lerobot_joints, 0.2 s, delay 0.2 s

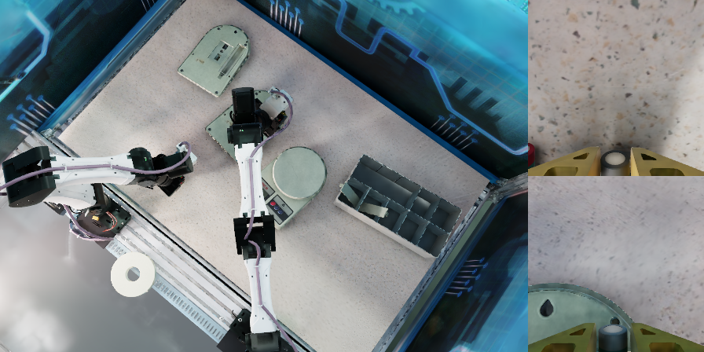R joints 43 154 145 -47 35 41, 524 54 80, 73 -10 -68, -14 -99 -1, 13. L joints -36 80 36 -38 -5 -29, 191 183 17, 17 -1 -99, -10 -99 -1, 13. Camera 138 -195 1281, 17 13 -98, 62 -79 0
{"right_j1.pos": 43.2, "right_j2.pos": 154.1, "right_j3.pos": 145.2, "right_j4.pos": -47.0, "right_j5.pos": 35.3, "right_j6.pos": 40.6, "right_grip.pos": 14, "left_j1.pos": -36.0, "left_j2.pos": 79.6, "left_j3.pos": 36.4, "left_j4.pos": -38.5, "left_j5.pos": -4.6, "left_j6.pos": -29.5, "left_grip.pos": 14}

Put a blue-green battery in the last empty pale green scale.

{"right_j1.pos": 43.1, "right_j2.pos": 154.1, "right_j3.pos": 145.3, "right_j4.pos": -47.4, "right_j5.pos": 35.1, "right_j6.pos": 40.5, "right_grip.pos": 0, "left_j1.pos": -26.6, "left_j2.pos": 77.3, "left_j3.pos": 47.0, "left_j4.pos": -48.6, "left_j5.pos": -3.3, "left_j6.pos": -21.2, "left_grip.pos": 0}
